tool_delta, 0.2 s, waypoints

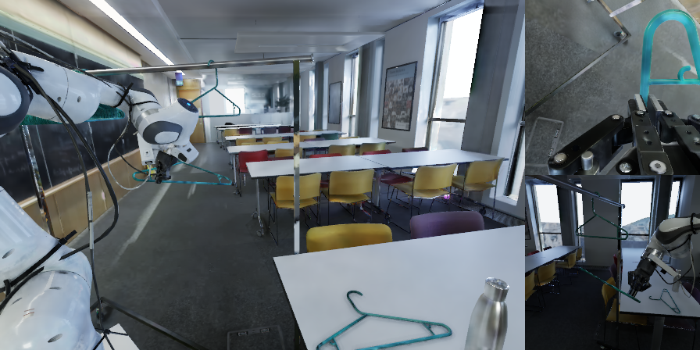R -399 243 925, -52 77 37, -36 -59 72, 8. Camera 670, -1 25 97, 100 4 0

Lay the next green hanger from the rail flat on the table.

R440394487517490511492
